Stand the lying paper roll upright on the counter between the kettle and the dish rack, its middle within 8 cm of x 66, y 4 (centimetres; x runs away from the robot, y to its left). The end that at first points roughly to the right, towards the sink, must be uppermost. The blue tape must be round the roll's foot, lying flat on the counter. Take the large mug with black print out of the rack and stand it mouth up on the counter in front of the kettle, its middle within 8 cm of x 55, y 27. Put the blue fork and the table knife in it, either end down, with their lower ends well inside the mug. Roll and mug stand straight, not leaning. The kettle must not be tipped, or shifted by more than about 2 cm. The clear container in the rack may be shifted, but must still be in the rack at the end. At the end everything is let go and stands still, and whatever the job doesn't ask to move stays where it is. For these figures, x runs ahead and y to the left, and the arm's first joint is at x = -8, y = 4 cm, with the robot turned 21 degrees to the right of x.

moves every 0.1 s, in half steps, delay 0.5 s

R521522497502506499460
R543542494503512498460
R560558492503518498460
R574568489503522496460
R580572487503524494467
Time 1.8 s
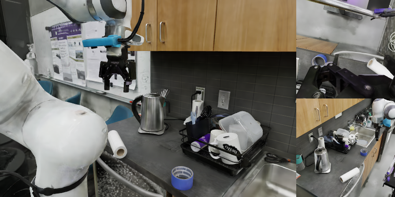C515 R470541415494599486417503556089e426465315

R580572487503524494476
R579572486503524494486
R581572485503524494495
R581572485503524494500
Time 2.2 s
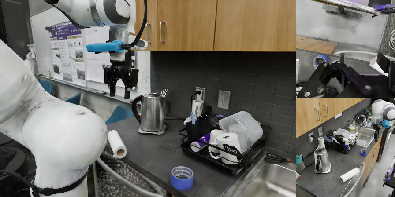C515 R475547414493599488421502561059e426465316

R581572485503522494500
R581572485502522492500
R581572485502522492500
R579572486502524492500
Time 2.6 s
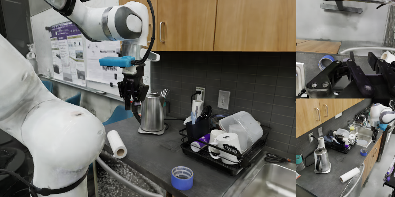C515 R485558413493599491428502570036e427463321

R581574485503524494500
R581574485503524494500
R581574485502522495500
R581574485502522495500
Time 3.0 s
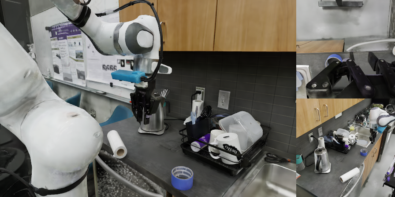C515 R495567411494600493435501576036e430461325

R580574487502522495500
R582574486502524495500
R581574485502524495500
R581574485502522495500
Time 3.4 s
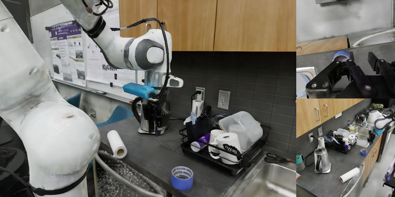C515 R505578410496600496444501583036e436459333

R580576487502520495500
R579576490502520495500
R575572495501518497500
R563558497501514497500
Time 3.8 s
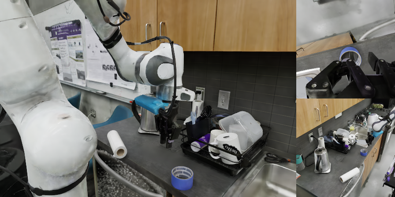C515 R517590408497600499455500589036e447458341

R552552499499508498500
R544546501
R537540500
R534536499
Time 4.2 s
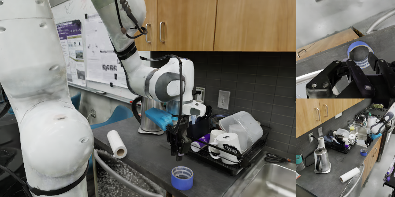C515 R525599406499600500463499593036e457458348

R531530499
R529524498
R529520498
R528518496500504496500
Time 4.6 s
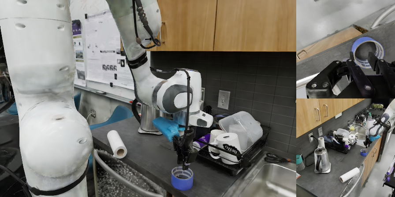C515 R530607405499600500467499594036e466460353

R526518497
R526516497
R521510497
R520506498
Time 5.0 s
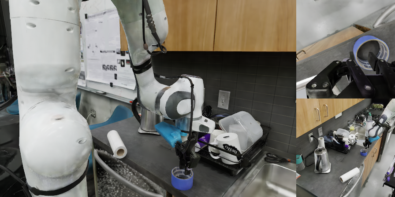C515 R532612405498600500467499594036e472462356

R520502498
R519500496
R517500497
R517500497
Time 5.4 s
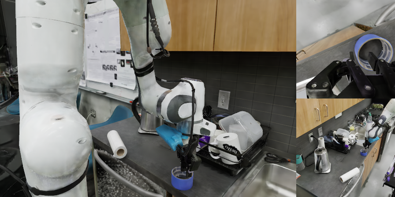C515 R533615405499600500468500595036e474463358

R514500497
R510500497
R504500500
hold
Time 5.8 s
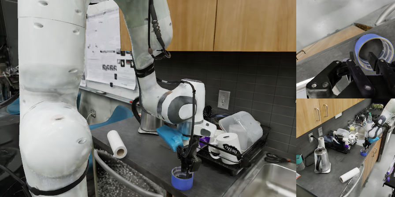C515 R533615405499600500468500595036e475463358

hold
hold
hold
R495514503
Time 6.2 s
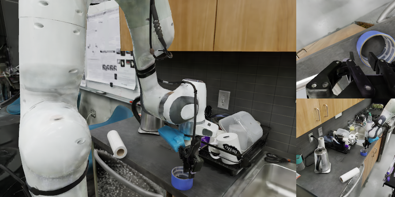C515 R536615405500600500469500595036e476464358

R492528502
R490536503
R490530503
R490528503
R493522504
R495520503
R496520505
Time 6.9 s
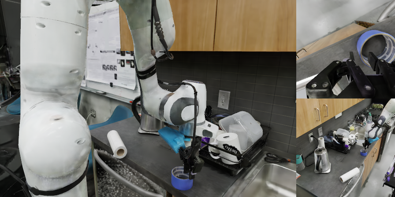C515 R536616405501600500469500595036e477464359

R496520505
R497522504
R497518504
R497512504
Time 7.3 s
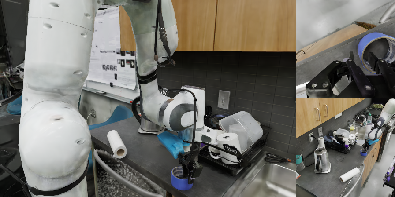C515 R535621405500600500469500595036e480466361

R499506503
hold
hold
hold
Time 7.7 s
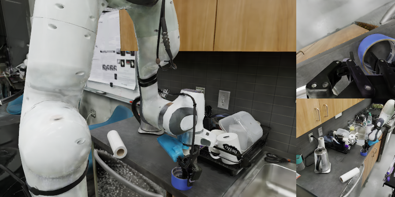C515 R534624405500600500469500595036e482467362

hold
hold
hold
hold
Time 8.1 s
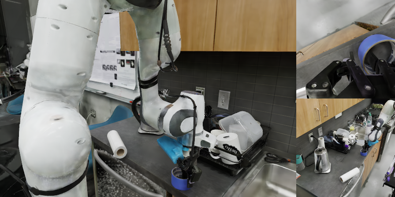C515 R535625405500600500469500595036e483468363

hold
R500500500501500502464
R498500501501500502464
R498500501501500502466
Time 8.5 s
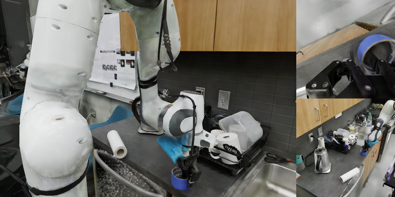C515 R534625405500600500469500595036e483468363

R498500501501500502476
R498500501501500502485
R500500500501500502494
R500500500501500502495
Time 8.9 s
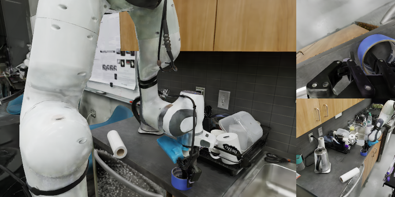C515 R534625405500600500469500595025e483468363

R500500500500498500495
hold
hold
hold
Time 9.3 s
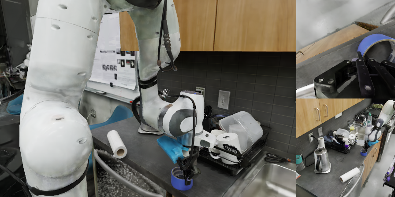C515 R534625405500600500469500595006e483468363

hold
R495466507500502500495
R488432516500504500495
R470432537500512500495
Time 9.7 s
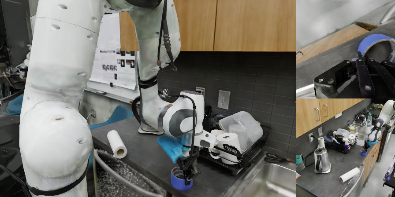C515 R534625405500600500469500595006e483468363

R453440556500518500495
R441458563498522501495
R432474570498524501495
R431484573498526501495
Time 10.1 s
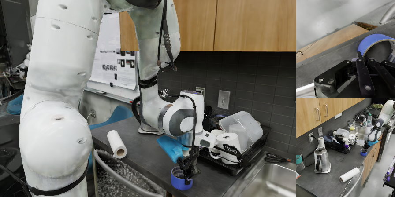C515 R534624406500600501468500595006e482467363

R435486573497526502495
R438488574497526502495
R441490574496526500495
R442494573496526500495
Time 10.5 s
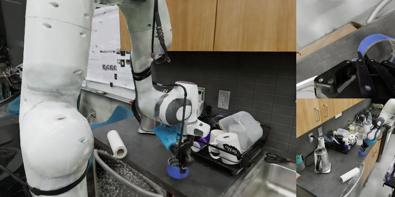C515 R530618414501600501474499597006e477465362

R449498577496526500495
R456500582496526500495
R465502577496524500495
R476502580496524500495
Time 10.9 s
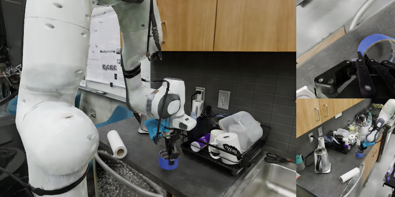C515 R520616426500600502485498599006e474465365

R485502584495526498495
R491504578495524498495
R503504583493524499495
R513506584493526499495
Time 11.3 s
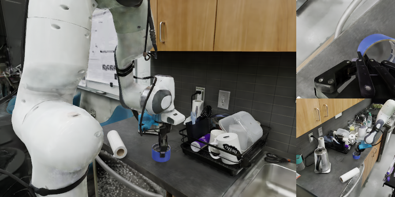C515 R512615440500600503498497600006e473466369

R522506580492524498495
R531506584494524497495
R536506585494524497495
R539506586494524497495
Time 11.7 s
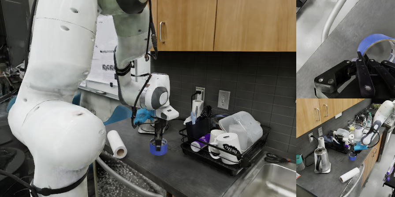C515 R509615451499600503508497600006e474469374

R543506588494524497495
R542508591494524497495
R542508591494524497495
R541510594494524497495
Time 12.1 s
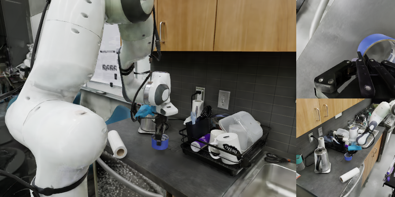C515 R512614465499600503521497598006e476474381

R539510590492524498495
R535512583492522498495
R527510565494518497495
R518524545494514497495
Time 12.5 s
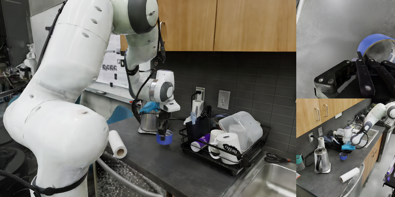C515 R518614477499600503531497595006e479480388

R508532527494510497495
R503536517494508497495
R500534512494506497495
R500526509495506496495
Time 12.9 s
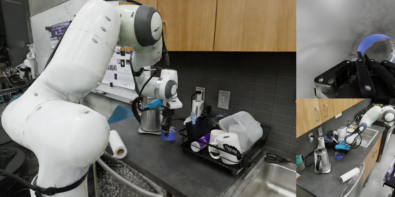C515 R523615488498600503539498592006e482487394

R500522509495506496495
R500518509497506495495
R501518511497506495495
R501518511497504495495
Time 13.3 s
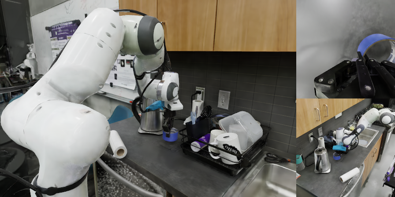C515 R525620492498600502542499591006e483493398

R500514509497504495495
R500508509497504495495
R499504507499504494495
R499500507499504494495
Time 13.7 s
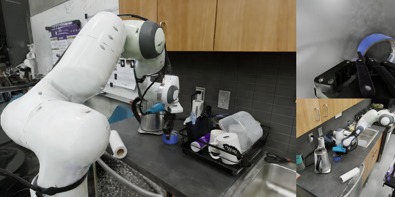C515 R525623492498600501543500590006e484495399

R498500505499504494495
R498500505499504494495
R498500505
R498500505
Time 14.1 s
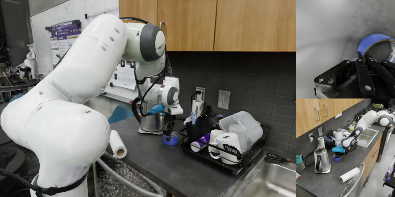C515 R526625493498600501543500590006e484497400

hold
hold
R505500497
R503502498
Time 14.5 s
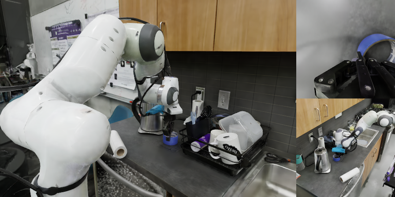C515 R525625493499600500544500590006e484497401

hold
hold
hold
hold
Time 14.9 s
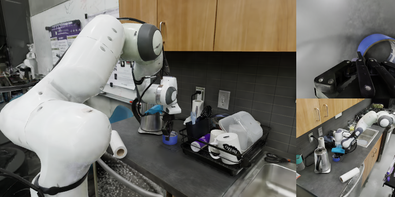C515 R525624494500600500545500589006e482497402

hold
hold
R500498500501500502540
R500498500501500502540
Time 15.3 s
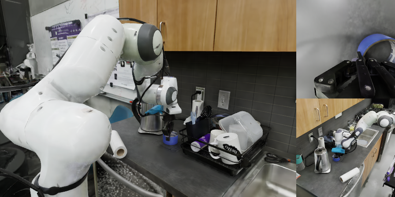C515 R525625494501600500545500589006e483497402

R497460499499500503540
R496420497499502503540
R480406484502508508540
R461404462504514516540
R434430439507522526540
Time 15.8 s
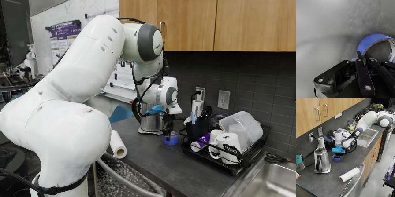C515 R526625494501600500545499590016e482497401

R415456417510528534539
R429476425507522528530
R427484426510524526521
R422484427513526527513
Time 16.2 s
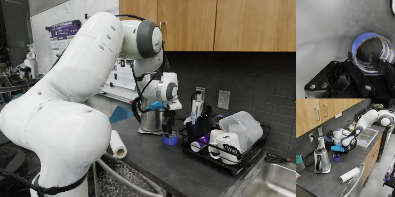C515 R526616496500600504547497588050e482493399

R412484421518530531500
R408480414518532531500
R410478408518532531500
R411476406518532531500
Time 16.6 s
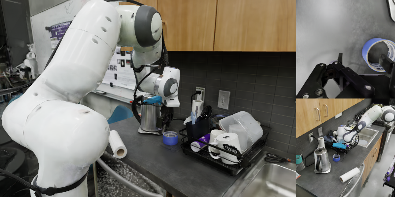C515 R518611490489599508557500582080e482486393

R413476406518532529500
R416478407518532529500
R419480408517532527500
R420480410517532527500
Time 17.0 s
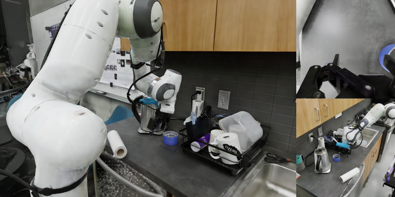C515 R507611483475595519569504572089e481480386

R421480411517534527500
R423480412516534525500
R446480432511522516500
R448482440511520516500
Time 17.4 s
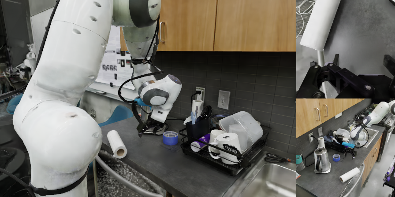C515 R492610473462586535581512558089e479473377

R448480451512520518500
R446480457515520519500
R459482463512514514500
R469488478510510510500
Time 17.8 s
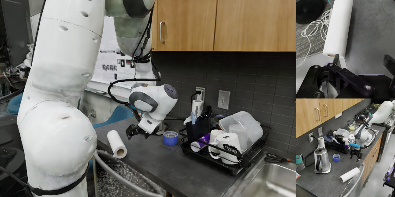C515 R482610464458578546587519546089e476469372

R477492492508506507500
R480496502509504504500
R481500504508504502500
R481504506506504503500
